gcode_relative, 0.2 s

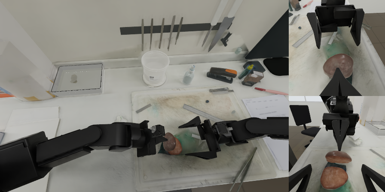R 308 -119 87, -9 99 -15, 100 9 0, 87. L 310 -47 84, 3 -87 -50, -100 -3 0, 0. Base. Camera 219 27 543, 51 -2 -86, -2 -100 1

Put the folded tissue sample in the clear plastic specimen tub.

T1 G91 G1 X-12.1 Y-51.9 Z1.1 A-6.7 B-2.6 C6.1 S82.7
T2 G91 G1 X-1.0 Y-5.4 Z1.3 A-0.2 B-0.1 C-0.1 S0.0
